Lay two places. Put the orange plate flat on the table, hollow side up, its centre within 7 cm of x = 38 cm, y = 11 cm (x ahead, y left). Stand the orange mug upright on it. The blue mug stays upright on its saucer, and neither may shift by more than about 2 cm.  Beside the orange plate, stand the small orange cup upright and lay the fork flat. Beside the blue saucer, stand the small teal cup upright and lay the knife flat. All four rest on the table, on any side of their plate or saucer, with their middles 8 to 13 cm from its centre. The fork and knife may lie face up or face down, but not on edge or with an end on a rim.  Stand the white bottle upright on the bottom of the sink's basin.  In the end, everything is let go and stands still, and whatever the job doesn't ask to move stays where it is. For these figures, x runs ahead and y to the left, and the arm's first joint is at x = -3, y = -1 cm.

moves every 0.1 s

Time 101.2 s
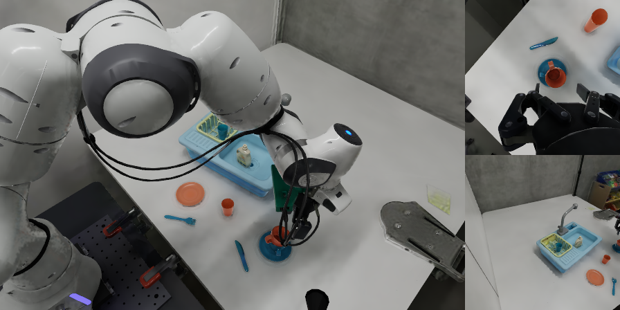C548 R540692357477597492500508600081e469550334

R501503499
hold
hold
R499498501
R499498501
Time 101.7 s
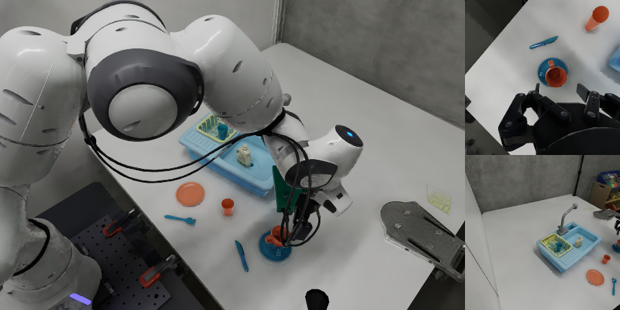C548 R541694357477597492501508600081e470551334

hold
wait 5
R495508499
R492516499500499500500
R489522499
R491522500
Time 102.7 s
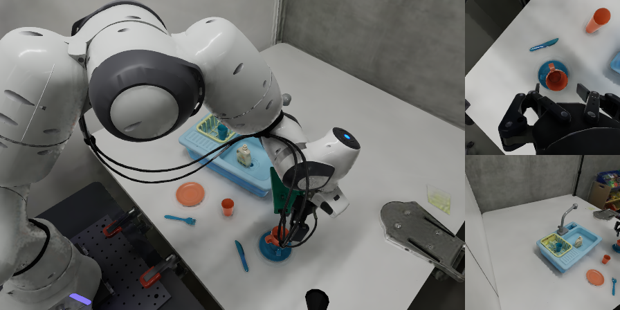C548 R538696357475597492501509600081e471552334

R495523501
R497521500
R499519500501499497500
R499518500501499497500
R499517500
